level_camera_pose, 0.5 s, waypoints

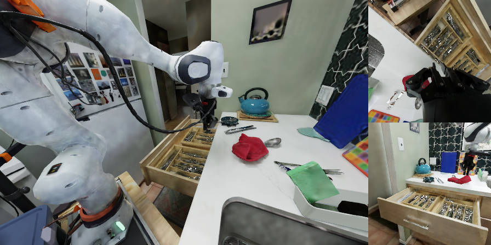R 86 258 471, -5 100 8, -27 -9 96, 27. Camera 396, -4 41 91, 100 10 0
R522565368495600508473491596027

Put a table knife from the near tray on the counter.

R482570388490599512443484581027
